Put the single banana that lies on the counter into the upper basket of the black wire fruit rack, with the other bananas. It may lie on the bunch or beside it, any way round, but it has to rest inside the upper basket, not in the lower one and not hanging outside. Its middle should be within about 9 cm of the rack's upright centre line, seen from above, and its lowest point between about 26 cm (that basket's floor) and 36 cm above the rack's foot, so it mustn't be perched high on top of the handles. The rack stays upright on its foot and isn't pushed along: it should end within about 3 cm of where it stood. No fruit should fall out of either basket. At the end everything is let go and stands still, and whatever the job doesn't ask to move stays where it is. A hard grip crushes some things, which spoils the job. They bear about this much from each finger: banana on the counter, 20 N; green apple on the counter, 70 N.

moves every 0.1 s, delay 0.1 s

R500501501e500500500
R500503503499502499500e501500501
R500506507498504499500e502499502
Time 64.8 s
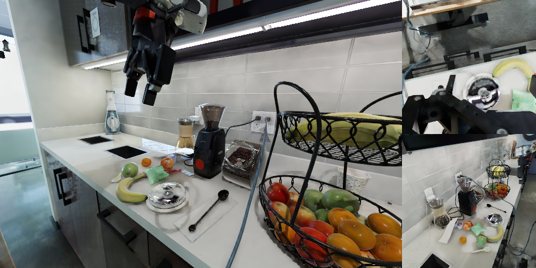C512 R465503326472596496430482569088e388423259

R500511512497507498500e504498504
R500516518496510497500e505498505
R499522523495513496500e507497507
R498526526495516495500e507497507
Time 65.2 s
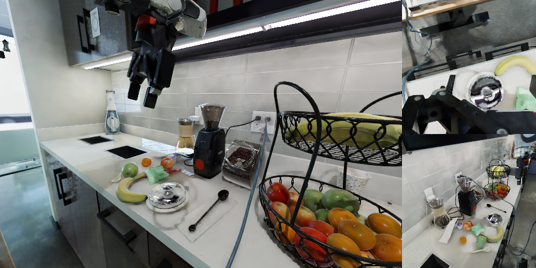C512 R465505328473596495434485573088e389422260

R496530528495518494500e508497508
R494532530494520493500e508497509
R492534532494522493500e508497510
R490536533494523493500e509497512
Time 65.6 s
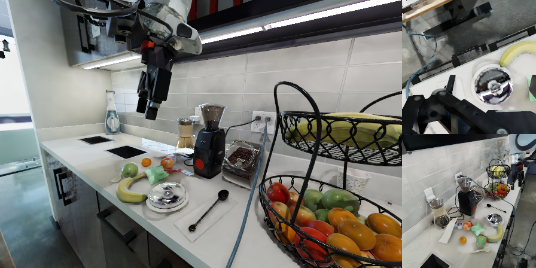C512 R464513336477597494446493584088e392421263

R488539534495525493500e510497513
R486541534495526492500e510497514
R483542534496527492500e510497515
R481543533496528492500e509497516
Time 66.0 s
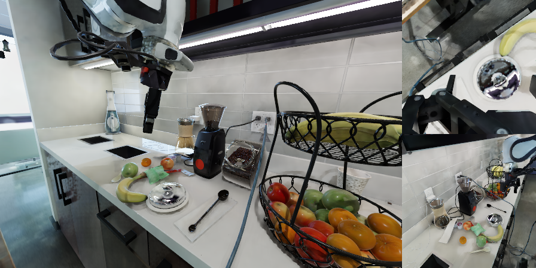C512 R462524346483598492467502594088e395420267

R478543531497529492500e509497517
R476543529498529493500e508498517
R474542528499529493500e508498517
R472541526499529493500e507498517
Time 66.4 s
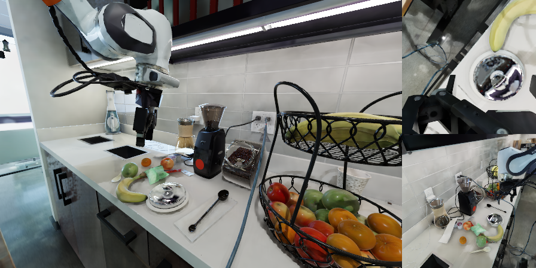C512 R456536355489599492494507600088e398419273

R471540523500529494500e507499518
R469539521501529494500e506499518
R469538518501528495500e505499517
R468536515502527495500e504500517
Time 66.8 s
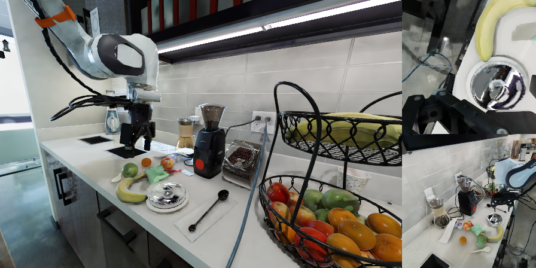C512 R448547362494600494522508597088e400419278

R469534513502526496500e504500516
R469532510503525497500e503500515
R471529508503524497500e502500514
R472526506503522498500e501501513
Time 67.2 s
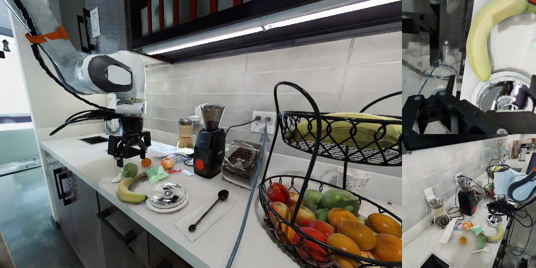C512 R440557366498600496545505589088e402419284

R474523504503520498500e501501512
R476520503503518499500e500501510
R479517502503516499500e500501508
R482514501502513499500e500501506
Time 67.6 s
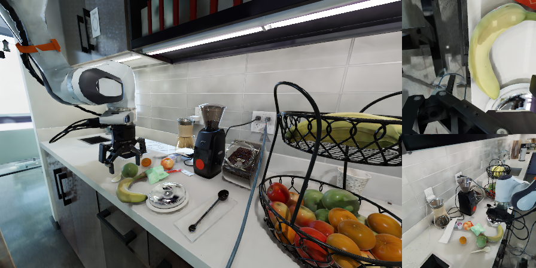C512 R433564368499600498561502579088e402419288

R485510500502511500500e500500504
R489507500502508500500e499500502
R493504500502505500500e499500500
R495502500502504500500
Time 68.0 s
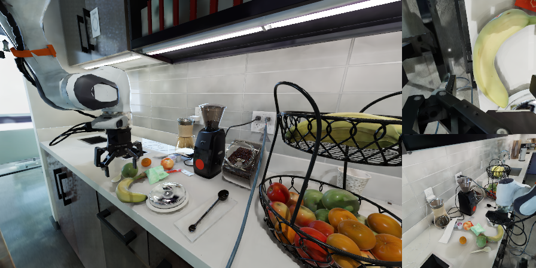C512 R430567368500600499567501574088e402420290

R495501500501503500500
R495501499
R495501499
R496501499
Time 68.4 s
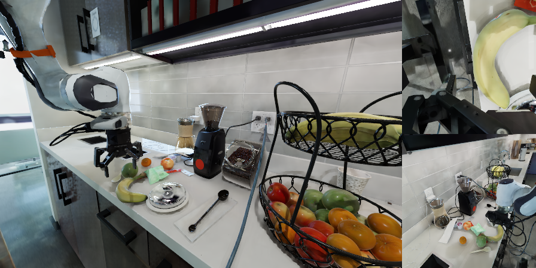C512 R429567368500600499569501573088e402420290

R497501499
hold
hold
hold
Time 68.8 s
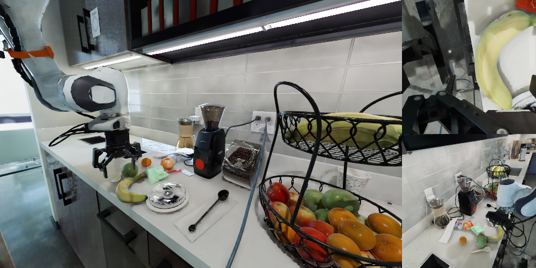C512 R429567368500600500570500572088e402420290

hold
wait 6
R502513500500498500480
R504526499500497500480
R505535498500496500483
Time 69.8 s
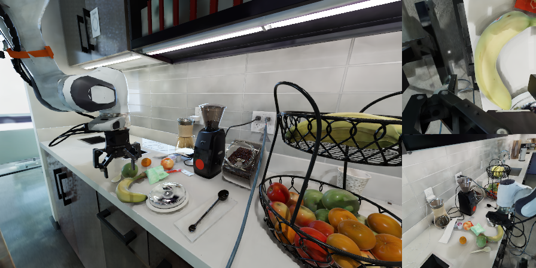C512 R429568368500600500570500572080e403420291

R505539498499496500493
R505538499498496501500
R505533500498496501500
R506528501499497501500
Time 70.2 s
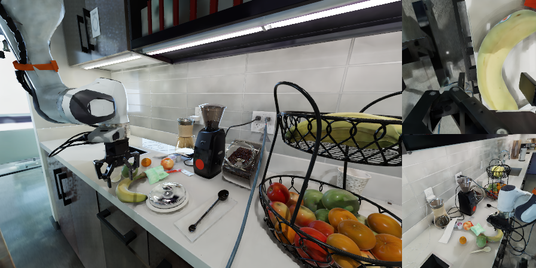C512 R428576367500600501569499572068e405421299

R506523503499497500500
R506519504499497500500
R506517504499497500500
R506514504499497500500
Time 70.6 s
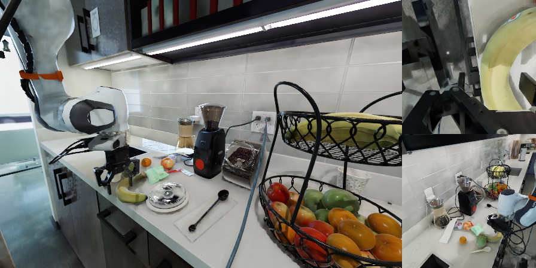C512 R428582367500600501569499572068e407423305

R506514504499497500500
R506515504499497500500
R506514504499497500500
R506512504499497500500
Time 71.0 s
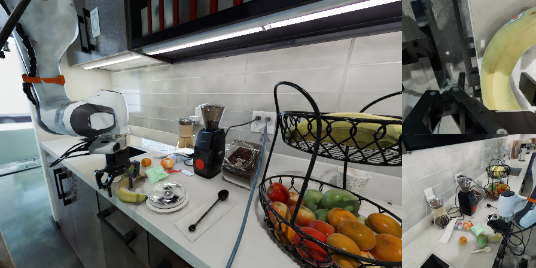C512 R428584367500600501569499572068e408424307

R506509504499497500500
R506507504499497500500
R506506504499497500500
R506506504499497500500
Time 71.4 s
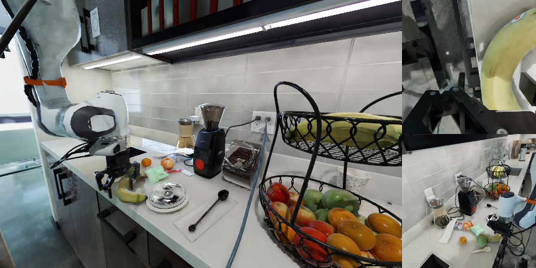C512 R428585367500600501569499573068e409425309

R505506503499497500500
R504505501
R503503500
hold
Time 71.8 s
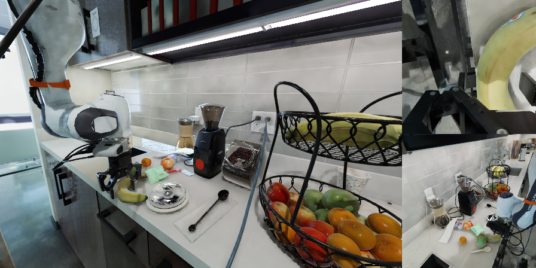C512 R430587368500600500567500574068e409425311

hold
hold
hold
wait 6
R499498499500501500470
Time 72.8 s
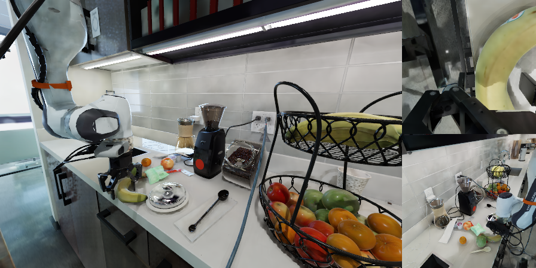C512 R430587368500600500567500575068e410426312

R499499499500501500470
R499499499500501500473
R499499498499501500483
R499500498499501500493
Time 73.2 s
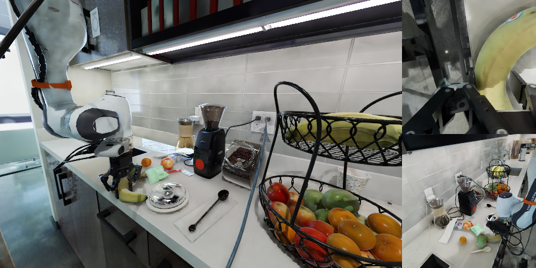C512 R430587368500600500566499575042e410426311

hold
hold
hold
hold
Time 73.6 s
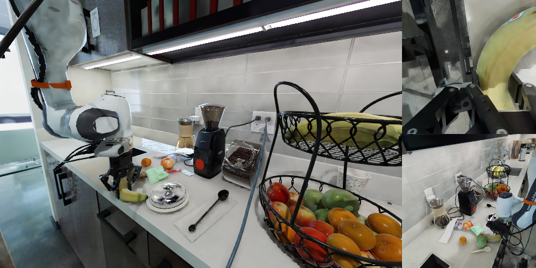C512 R430587368500600500567499575038e410426311

hold
hold
hold
R499485499
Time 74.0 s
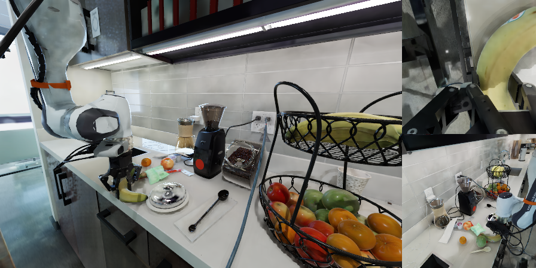C512 R430587368500600500567500574038e409425311

R499470500
R501446501
R502427502
R507415499
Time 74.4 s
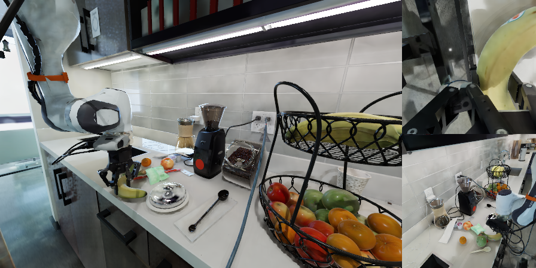C512 R430580367500600497567502574038e407423303

R512410496503501500500
R521413490503502500500
R529417486503503500500
R539423482503502499500
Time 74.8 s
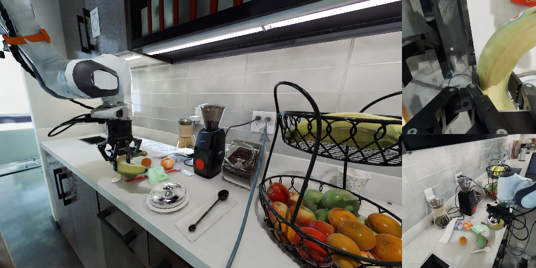C512 R433556365499600498569502572038e400419279

R545428479503502499500
R550432478502501499500
R551434478502501500500
R553434479502501500500
